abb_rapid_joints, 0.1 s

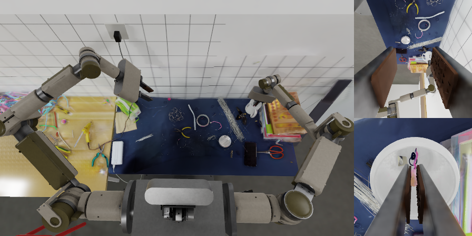R joints -14 49 -61 -95 -77 -144, 605 -508 105, 1 0 -100, -25 -97 0, 5. L joints -31 52 -95 -132 79 -151, 441 131 524, 0 -53 -85, 100 0 0, 36. Camera 42 -3 1260, 37 1 -93, 1 -100 -1
T_ROB_R: MoveAbsJ [-13.6,49.1,-61.2,-95.0,-76.8,-144.5], vmax, fine, tool0;
T_ROB_R: g_MoveTo 4.7;
T_ROB_L: MoveAbsJ [-31.0,52.0,-94.5,-132.4,78.6,-151.2], vmax, fine, tool0;
T_ROB_L: g_MoveTo 36.2;

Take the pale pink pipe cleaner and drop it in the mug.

T_ROB_R: MoveAbsJ [-14.3,49.4,-61.0,-95.4,-76.0,-144.1], vmax, fine, tool0;
T_ROB_R: g_MoveTo 0.5;
T_ROB_L: g_MoveTo 35.6;
